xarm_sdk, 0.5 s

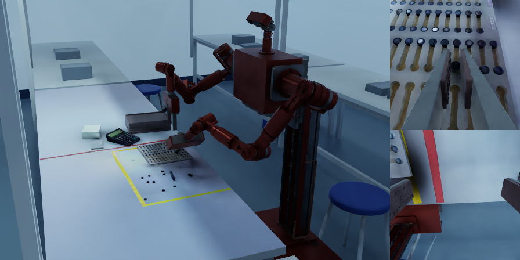R 310 -420 71, -3 -3 -100, -2 -100 3, 94. L 362 -180 27, 7 -77 -64, -100 -8 -1, 9. Camera 944 1676 839, -32 -88 -34, -94 34 0
right.set_servo_cartesian([309.9, -420.0, 71.1, 178.5, 1.7, -1.1])
right.set_gripper_position(850)
left.set_servo_cartesian([361.9, -179.9, 26.7, -179.2, -50.3, -85.8])
left.set_gripper_position(81)

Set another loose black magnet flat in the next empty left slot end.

right.set_servo_cartesian([310.0, -420.0, 71.3, 178.5, 1.8, -1.1])
left.set_servo_cartesian([362.1, -179.5, 21.0, -180.2, -50.4, -85.0])
left.set_gripper_position(0)
